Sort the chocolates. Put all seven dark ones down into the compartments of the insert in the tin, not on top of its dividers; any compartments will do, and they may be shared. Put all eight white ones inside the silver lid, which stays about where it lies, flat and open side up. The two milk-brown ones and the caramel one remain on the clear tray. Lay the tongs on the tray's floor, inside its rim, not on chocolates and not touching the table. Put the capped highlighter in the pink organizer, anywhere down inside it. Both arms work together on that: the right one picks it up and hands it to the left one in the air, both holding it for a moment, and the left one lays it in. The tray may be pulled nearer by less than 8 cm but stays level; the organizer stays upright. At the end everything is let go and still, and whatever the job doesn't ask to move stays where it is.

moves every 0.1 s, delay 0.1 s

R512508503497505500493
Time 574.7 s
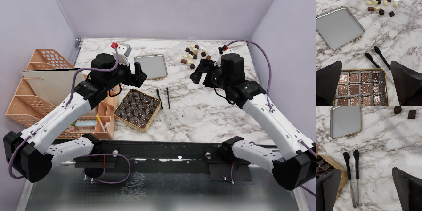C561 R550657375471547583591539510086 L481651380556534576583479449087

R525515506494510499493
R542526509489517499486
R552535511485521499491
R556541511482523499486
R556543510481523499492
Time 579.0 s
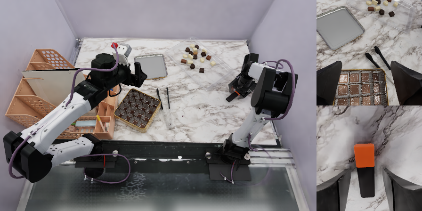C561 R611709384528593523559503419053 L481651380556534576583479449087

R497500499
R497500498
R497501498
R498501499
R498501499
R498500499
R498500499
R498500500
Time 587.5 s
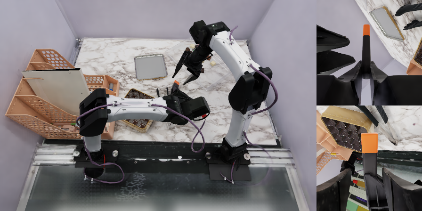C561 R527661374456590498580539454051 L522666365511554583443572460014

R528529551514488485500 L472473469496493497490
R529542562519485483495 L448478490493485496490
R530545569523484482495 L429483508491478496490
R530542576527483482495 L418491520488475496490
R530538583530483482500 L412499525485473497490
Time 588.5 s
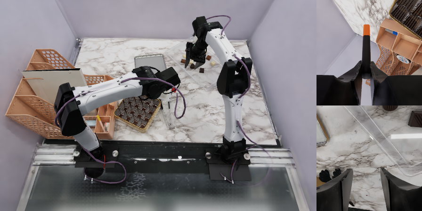C561 R548688417484595529598518494046 L477662374478574564472558423014

R519516566525489488500 L435513512484483499490
R514506552521492491500 L437512512484485500490
R509502542517493493500 L439510512484485499490
R506500531513495495500 L441510513484486499490
R504500523509497496500 L443509516484486499490
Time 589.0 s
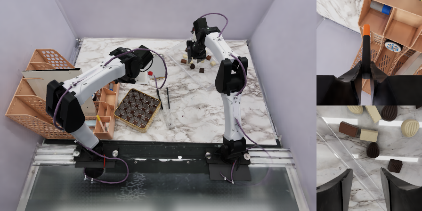C561 R553695433490589545599508508046 L449667382463583541497544410014

R504499518508499497500 L446510519484486499490
R504497516507499497500 L447511519484486499490
R503497515506500498500 L457510515486489499490
R503497513506500498500 L466508510488492499490
R503498512505500498500 L479505505490496499490
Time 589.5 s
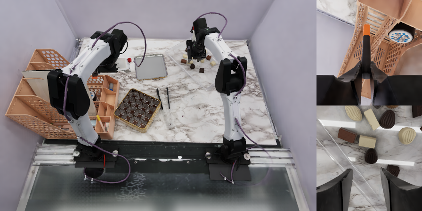C561 R554695436491587548599505510046 L425670391456588519520530407014

R502498509504500499500 L487503502492498499490
R502499505 L495502500494500499490
R501500502 L499502498495501499490
L501502497496501499490
L501502498497501499490
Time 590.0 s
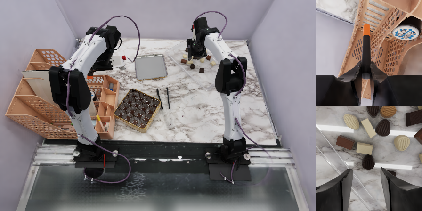C561 R555695439492585551599503510046 L421671392456589512523525406014

R499501498 L501502498497501499490
R499501498 L502502499
R499501498 L501501499
R499501498
R499501498
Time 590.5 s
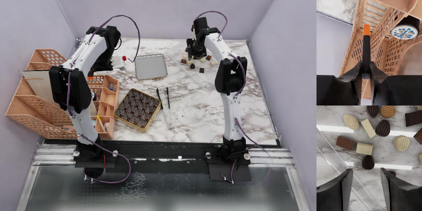C561 R555695439492585552599503510046 L421671392457590511523522405014

R499501498
hold
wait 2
L500513501
L499527502
L499540502
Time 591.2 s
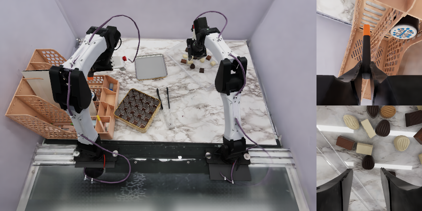C561 R555695439492585552599503510046 L421672392457590510523521405014

L498549502
L499545504
L500541507503500500490
L500533507503500500490
L500527506
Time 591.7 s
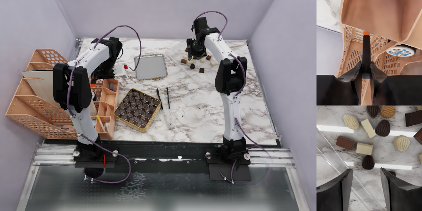C561 R555695439492585552599503510046 L420686391457590508523519405014

L500518503
L500512501
L499509499
L499508498
L499508497
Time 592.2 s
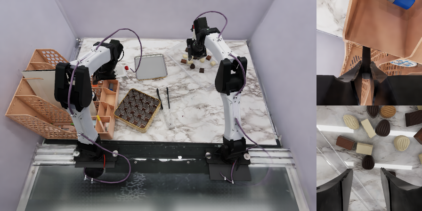C561 R555695439492585551599503510046 L421690393457590510523522405014

L499508496
L499507496
L499504498
hold
hold
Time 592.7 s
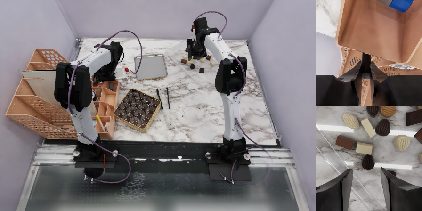C561 R555695439492586551599503510046 L420692392457590509523521405014

hold
hold
hold
L499499499500500500520
L500499499500500500520
L500499500500500500518
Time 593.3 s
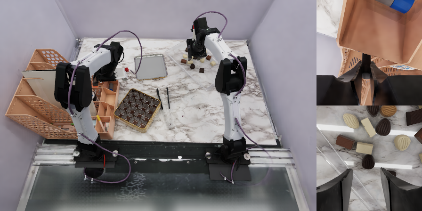C561 R555695439492586551599503511046 L420692392457590510523521405022

hold
hold
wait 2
L505488499
L511477497
L515461497502497499500
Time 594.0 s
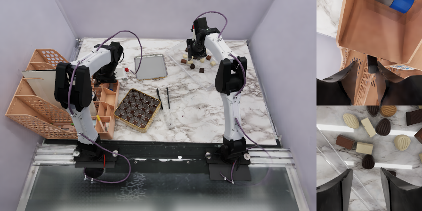C561 R555695439492586551599503511046 L420692392457590509523521405032

L516448498505494497500
L511440499510488494500
L502438496512483492500
L497440493513479490500
L496442492514478489500
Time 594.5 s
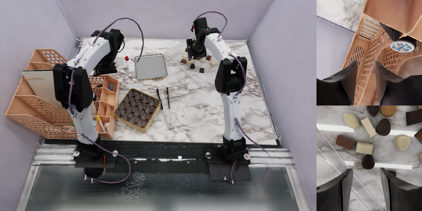C561 R555695439492586551599503511046 L424675395459590514530528409032

L494450492514476487500
L496457492515475486500
L498470493515475485509
L499481495515474485509
L500488497516474485512
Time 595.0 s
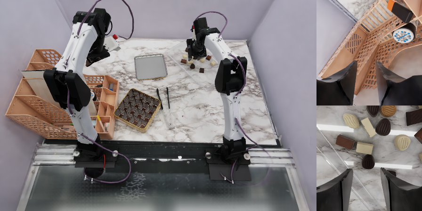C561 R555695439492586551599503511046 L420657395465591520556538427037

L501488500518474485506
L501485503521474484510
L502480506524474484506
L501476508526473484510
L501474508527473485506
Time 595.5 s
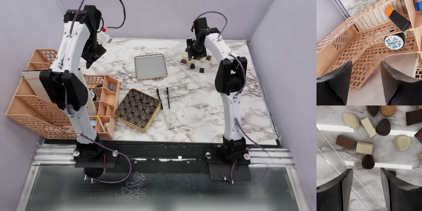C561 R555695439492586551599503511046 L416657394470593522579537451052

L502474510528473485510
L501475511528473485506
L501476511528474485510
L500478510527474484507
L501480510526474484510
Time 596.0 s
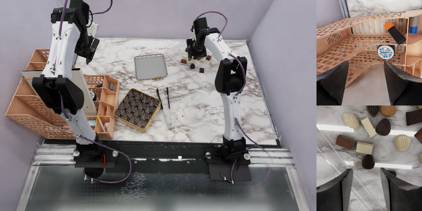C561 R555695439492586551599503511046 L414652395472590534593534487065

L501481511525474484506
L501481512525474485510
L500481512525474485507
L500481511525475486509
L500480511525476486505
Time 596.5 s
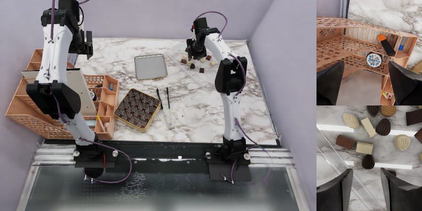C561 R555695439492586551599503511046 L411648396471585544595521521079

L500480511523480488506
L500481511520483490500
L501483511517488492500
L502485510514491494500
L502487508512494495500
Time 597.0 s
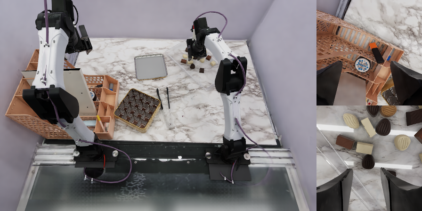C561 R555695439492586551599503511046 L410646398470581550590508543086

L502486507511495496500
L502486506510497497500
L502486506509498498500
L502486506509498498500
L502488505508498498500
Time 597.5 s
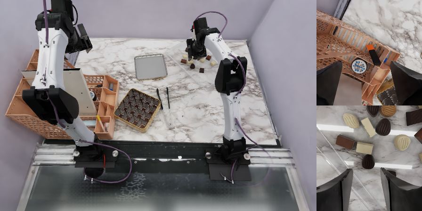C561 R555695439492586551599503511046 L410645398469579552589504546086

L502492504505499499500
L501497503
L501502502
L501503501
L501503501
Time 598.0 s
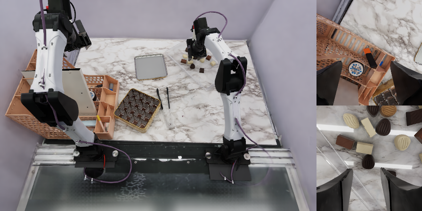C561 R555695439492586551599503511046 L410641399469576557588500548086

L501503501
L500503501
L500503501
L500503501
L500503501
L500503501
L500502500
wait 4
R501512500498500499500
R502525499495500499500
R502535497493500498500
R502543496491500498500
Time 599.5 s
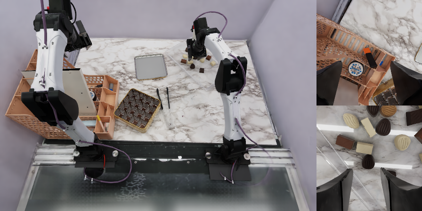C561 R555696438492586551599503511046 L410642400469577556588500548086

R501543496492500498500
R501536496493500498500
R501523497496500499500
R500515499
R500513500
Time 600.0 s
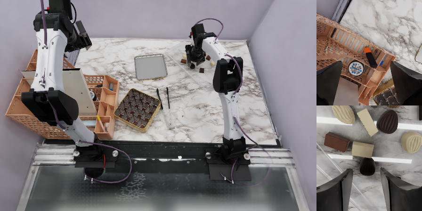C561 R555705437493589544599503510046 L410643399469577556588500548086

R500511501
R500510502
R500510502
R500510502
R500508502
R500504502
